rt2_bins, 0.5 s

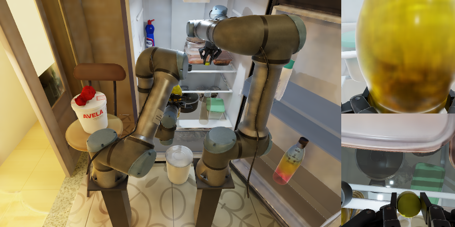R 601 -276 390, 21 5 -98, 9 -100 -3, 32. L 506 -78 171, 96 -15 -24, -15 -99 0, 81. Camera -567 -10 878, 80 -3 -60, -3 -100 2

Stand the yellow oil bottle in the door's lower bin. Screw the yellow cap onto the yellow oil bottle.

0 105 121 132 134 130 141 254 118 121 149 128 124 118 136
